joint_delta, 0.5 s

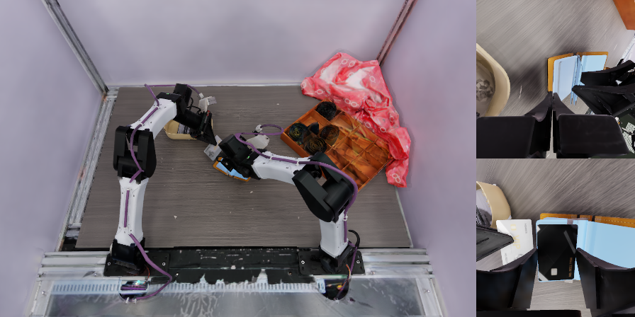R joints 46 110 68 -10 27 78, 364 0 45, 70 7 -71, -45 -73 -52, 57. L joints -14 139 116 -55 47 4, 427 73 57, -4 -75 -66, -37 -60 71, 1. Camera -158 -29 966, 49 1 -87, -1 -100 -2

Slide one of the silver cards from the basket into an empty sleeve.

R500500500499500500498 L495495482515494497499
